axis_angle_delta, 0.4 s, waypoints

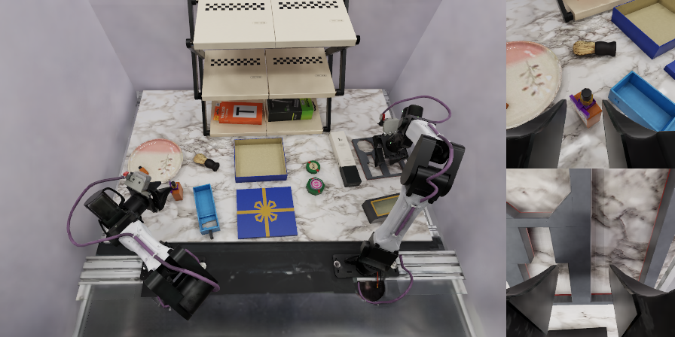R 379 -455 20, 26 2 -97, 13 -99 1, 53. L 228 337 132, 87 -47 -17, -47 -88 2, 37. Camera -179 54 929, 51 -1 -86, -1 -100 0

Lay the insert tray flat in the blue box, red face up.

right position: -0.4 0.2 -0.4; rotation: 0.31 0.80 -0.51 0.9; gripper: 4.9
left position: 0.0 0.0 0.0; rotation: -0.27 0.89 0.37 0.1; gripper: 3.8
